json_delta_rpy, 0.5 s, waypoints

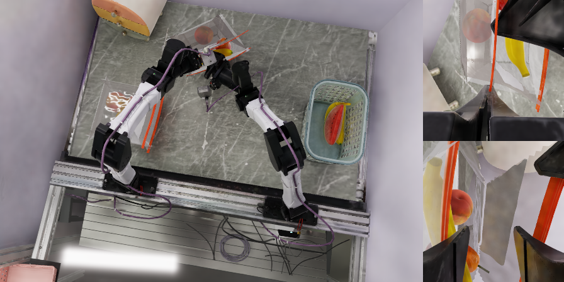R 496 86 146, 43 87 -26, 7 25 97, 52. L 467 150 188, 70 -38 -61, -70 -52 -49, 2. Camera -52 -11 1371, 19 3 -98, 17 -99 0

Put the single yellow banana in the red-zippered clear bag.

{"right": {"position": {"x": -10.8, "y": -18.8, "z": 14.3}, "rotation": {"roll": 0.2, "pitch": 0.0, "yaw": 0.1}}, "left": {"position": {"x": -1.2, "y": -1.5, "z": 0.2}, "rotation": {"roll": -0.3, "pitch": 0.2, "yaw": -0.5}, "grip": 0.00}}
